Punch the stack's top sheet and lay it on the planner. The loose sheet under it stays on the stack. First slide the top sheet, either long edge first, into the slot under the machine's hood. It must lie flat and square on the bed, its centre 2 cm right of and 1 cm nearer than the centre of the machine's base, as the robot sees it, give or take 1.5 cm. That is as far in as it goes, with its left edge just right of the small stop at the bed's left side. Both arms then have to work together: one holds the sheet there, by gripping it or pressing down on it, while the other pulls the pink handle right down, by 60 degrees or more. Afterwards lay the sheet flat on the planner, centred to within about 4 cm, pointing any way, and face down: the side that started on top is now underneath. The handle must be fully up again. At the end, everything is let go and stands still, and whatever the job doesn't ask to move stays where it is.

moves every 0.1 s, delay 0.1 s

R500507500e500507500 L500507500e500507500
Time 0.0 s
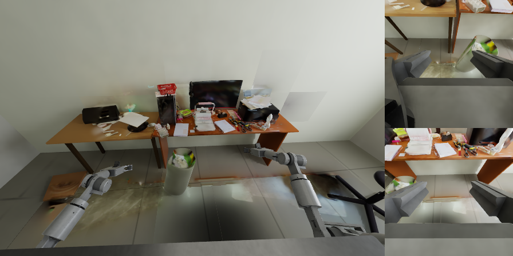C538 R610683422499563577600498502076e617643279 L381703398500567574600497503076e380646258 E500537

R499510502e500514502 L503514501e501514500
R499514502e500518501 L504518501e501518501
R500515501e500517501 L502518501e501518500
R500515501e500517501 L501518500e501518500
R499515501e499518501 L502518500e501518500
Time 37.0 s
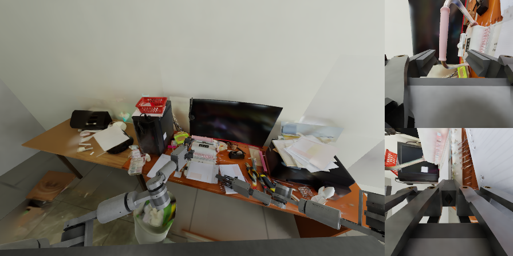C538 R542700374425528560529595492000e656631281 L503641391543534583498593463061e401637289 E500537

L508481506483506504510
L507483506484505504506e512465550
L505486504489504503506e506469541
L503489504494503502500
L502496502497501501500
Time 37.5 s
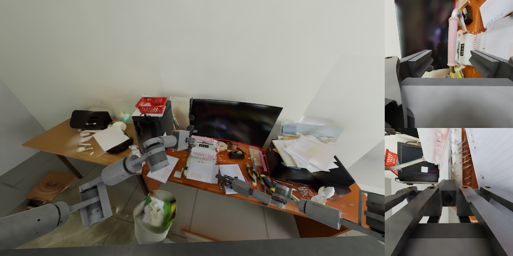C538 R542700374425528560529595492000e656631281 L506631395547557568488580441071e406623312 E500537

hold
hold
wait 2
R502500505
R502500509
R504500518
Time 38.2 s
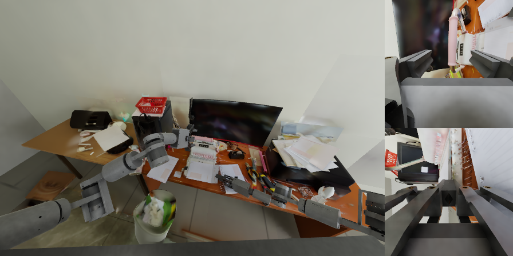C538 R542700374425528560529595492000e656631282 L506631395547558566487579440072e406621314 E500537

R505500525
R506500528
R506500527
R504500524
R503500521
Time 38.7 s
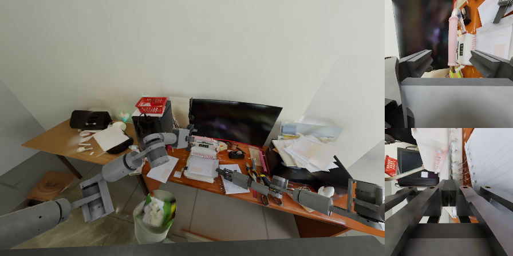C538 R545700388425528560529595492001e654629292 L506631395547558566487579440072e406621314 E500537

R501500516
R501500512
R501500509
R500500506
R500501503
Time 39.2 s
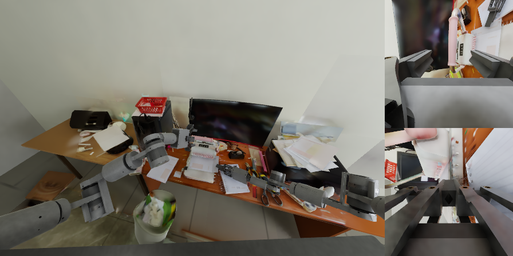C538 R546700395425528560529595493000e652628297 L506631395547558566487579440072e406621314 E500537

hold
hold
hold
L503504503500500500496
L506508507
L512514514500501500484
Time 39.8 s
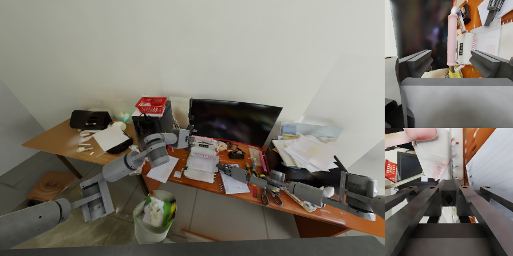C538 R546700395425528560529595493000e652628298 L506632396546559566487579439072e406621314 E500537

L516520519500502500487e499490511
L516519518500502500479e499488513
L512517518500501501489
L509513509500501500484
L504510501501500500494
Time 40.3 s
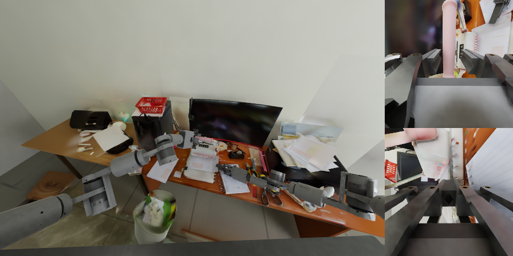C538 R546700395425528560529595493000e651628298 L513643405547560565485578439040e407617317 E500537

L500509492501500499492
L498510487e489505497
L495515483e487507496
L494517482502500501500
L493522478
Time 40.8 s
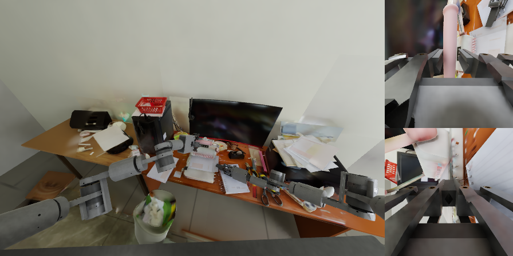C538 R546700395425528560529595493000e651628298 L514645401549557566486580441031e405619316 E500537

L493526476501500499500
L493530476502500499500
L493532476
L494534478501500500500e486514481
L495535481502500500500e487512482
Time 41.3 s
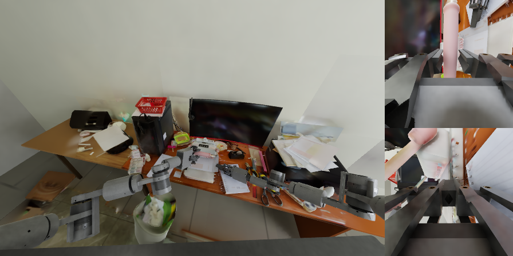C538 R546700396425528560529595493000e651628298 L512658389549554568487582444031e400629304 E500537

L495536484
L495537485502500500500
L496538488
L497539490502500500500
L498537493
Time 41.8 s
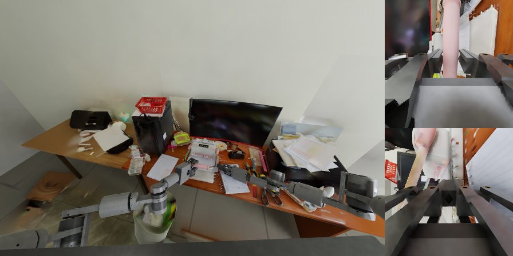C538 R546700396425528560529595493000e651628298 L509679381549552570488584447031e395636293 E500537

L498536495502501500500
L499530497
L500525498501500500500
L500516500
L500510500e500498505
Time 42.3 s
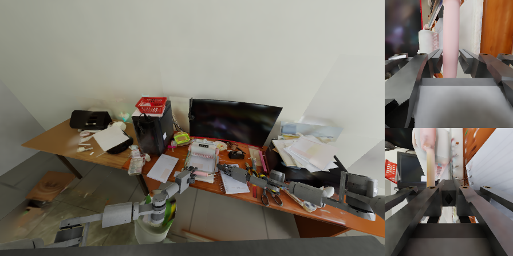C538 R546700396425528560529595493000e651628298 L508694379549549572488585449031e396638287 E500537

L500505500e499498506
hold
hold
hold
L500493500
L500485499
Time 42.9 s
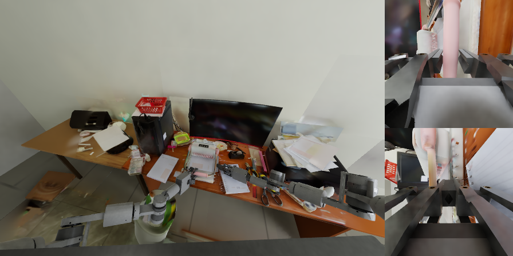C538 R546700396425528560529595493000e651628298 L509696379549549572488585449031e396638288 E500537

L500472501499500500500
L500462503498500500500
L501456507497499500500
L502454510497499500500
L504454514497500500500
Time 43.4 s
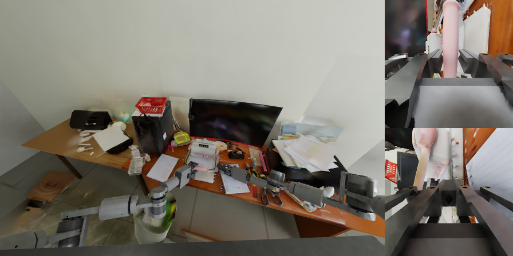C538 R546700396425528560529595493000e651628298 L509679379549553570486583447031e395635294 E500537

L505455518497500501500e507480533
L506456523497500501500
L507458527
R499500495 L508462529498500500500
R499500491 L508466529497500500500
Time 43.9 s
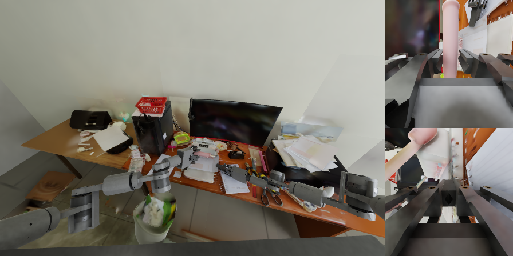C538 R546700396425528560529595493000e651628298 L511659389549556567485581443031e398626309 E500537

R498500483 L507472527498500500515
R498500476 L507477525498500500515
R497499468 L501478514498500500525
R497497464 L496477503499500500517
R496490461505501500500 L487475489500500500521
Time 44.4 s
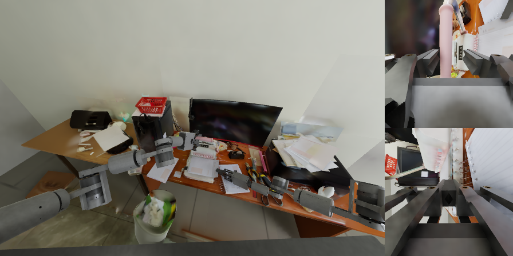C538 R544699383425528560530595493000e654630287 L513642403548559565485579440053e403614322 E500537

R496483460511502500500 L480472478500500500512
R496476458517505501500 L482479480500499500512
R498470460523506501500 L487487486500499500506
R500471464526506498500 L494494493
R502473469528506494500 L499498499
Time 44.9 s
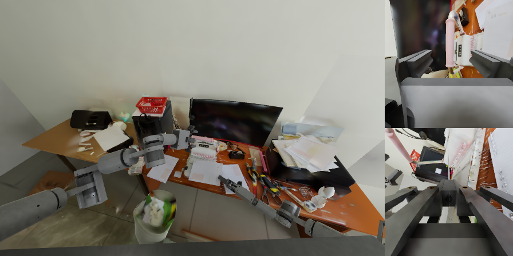C538 R544687364430507571531593521000e650637257 L507632393548559565485579440072e399614322 E500537

R503478475529504487500 L500500500
R505483479528504481500
R507487484528504477500
R507488486528504476500
R509491487528504476500
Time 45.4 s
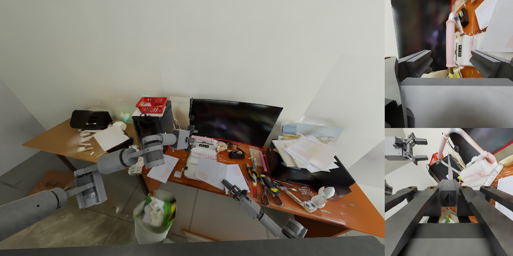C538 R547677353434488574558555561000e639639240 L507632393548559565485579440072e399614322 E500537

R510493488528503476500
R512495490527503476500
R513496492527504475500
R516500494524505473500
R519502495521506471500
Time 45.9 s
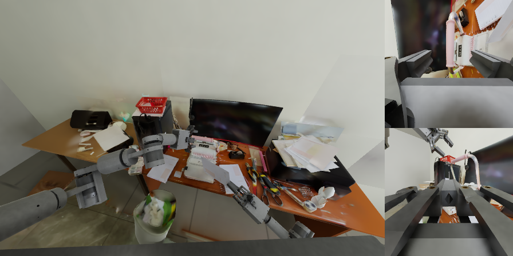C538 R552674348431481570572494569000e637639237 L507632393548559565485579440072e399614322 E500537

R522506498518507469500
R525511500517508468500
R528513502517509467500
R529514503516509467500
R530514503516509468500
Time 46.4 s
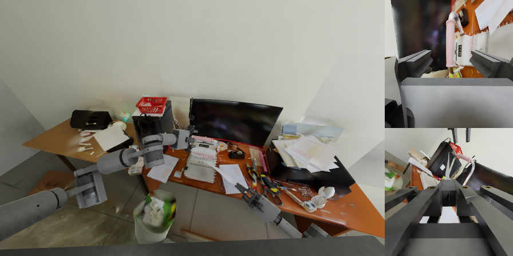C538 R566679348434495575554427542000e640634227 L507632393548559565485579440072e399614322 E500537

R530514503516509468500
R527513503515509470500
R526512503515508471500
R519509502510506479500
R512505501506504487500
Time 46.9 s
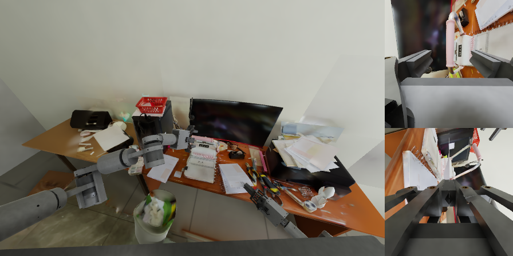C538 R579685350446504584511401511000e634632219 L507632393548559565485579440072e399614322 E500537

R505502500504502494500
hold
hold
hold
hold
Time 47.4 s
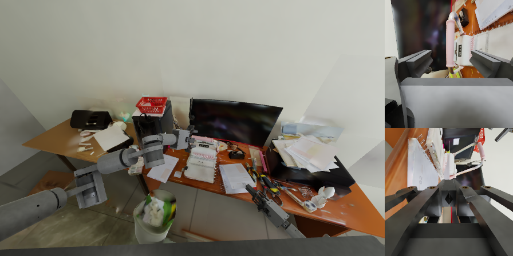C538 R582687350450505586500400506000e631632217 L507632393548559565485579440072e399614322 E500537

R499504502498500500500
R499508504496500500500
R498515508492499499500
R497520511490499499500
R497522510488500498500
R496523509485500498500
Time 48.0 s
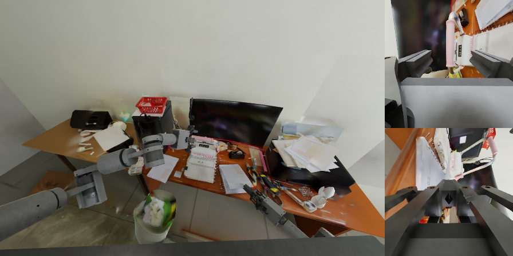C538 R581694353450517585500402519000e637632221 L507632393548559565485579440072e399614322 E500537

R497520506486500498500
R499516504487499498500
R499511501490499498500
R501507501494499497500
R499504500
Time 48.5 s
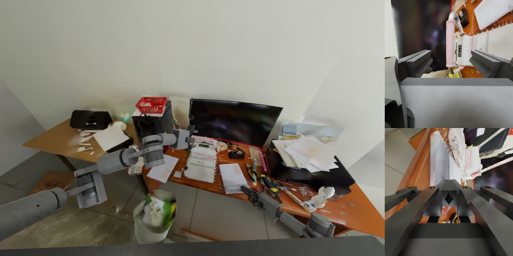C538 R580703355450537578497409541000e656628231 L507632393548559565485579440072e399614322 E500537

hold
hold
hold
R501499500500500500514
R501498500500500500508
R500498500500500500510
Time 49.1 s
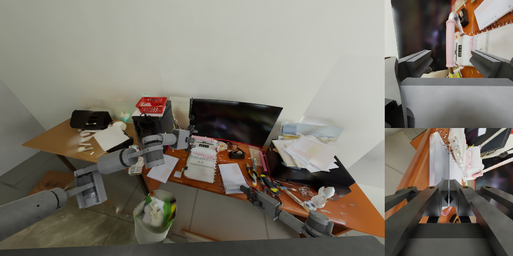C538 R579703356450538578496409542005e659627234 L507632393548559565485579440072e399614322 E500537

R499498500
R500499496
R500499492
R501497484
R501495479
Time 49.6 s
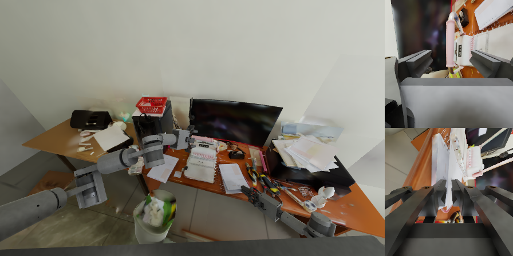C538 R580702354450539578496410542010e660626232 L507632393548559565485579440072e399614322 E500537

R502488478500500501513
R502481479500500501513
R501477483500500500522
R501475487500500500515
R501481491500500500515
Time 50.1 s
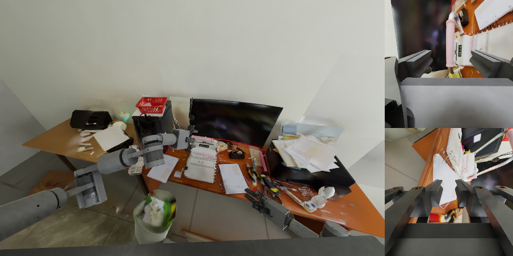C538 R581693344450538578496409542029e662620223 L507632393548559565485579440073e399614322 E500537

R501488494499500500507
R500494497499500500505
hold
hold
hold
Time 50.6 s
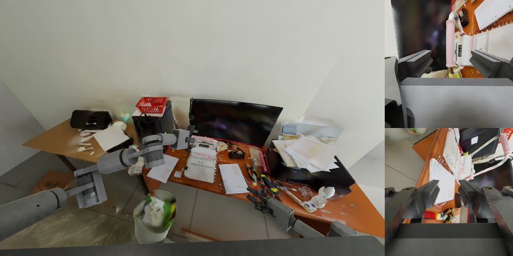C538 R581688342450538578496409542038e667615223 L507632393548559565485579440073e399614322 E500537

hold
hold
hold
hold
hold
